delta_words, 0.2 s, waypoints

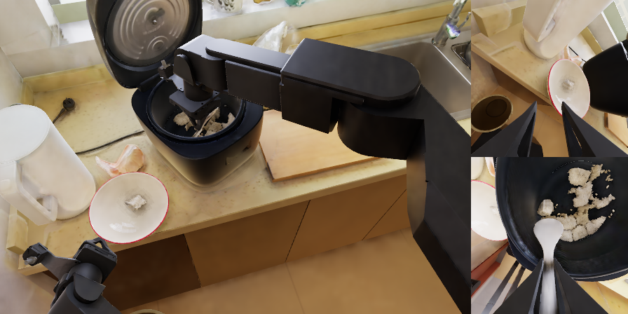R -77 568 472, -5 100 -6, 64 8 76, 16. L -285 671 226, -21 62 75, 60 -53 60, 40. Camera 773, 0 83 56, 100 0 0

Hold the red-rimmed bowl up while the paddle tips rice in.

R right 4 down 6 away 5 tipnear 1 close 16 L right 0 tipaway 0 open 1
